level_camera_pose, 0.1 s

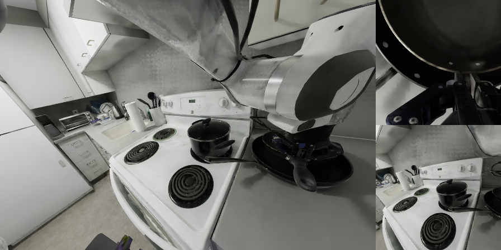R 283 305 251, 11 98 13, 79 -1 -61, 11. Camera 401, -9 41 91, 98 21 0
R571576313511598513579499439011

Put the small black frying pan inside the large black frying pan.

R572583313511599513579500439000
